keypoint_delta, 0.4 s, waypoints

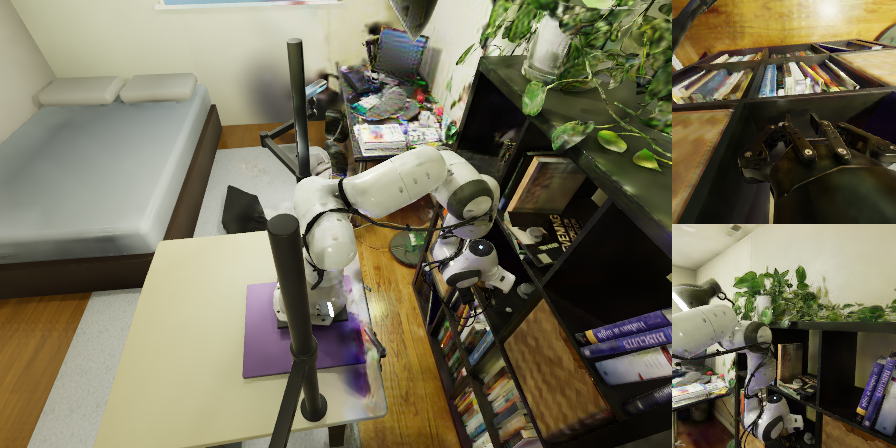R 576 1085 650, 39 92 3, -4 -2 100, 40. Camera 1156, 0 72 69, 100 0 0

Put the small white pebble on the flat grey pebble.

R571551487536482510530484501
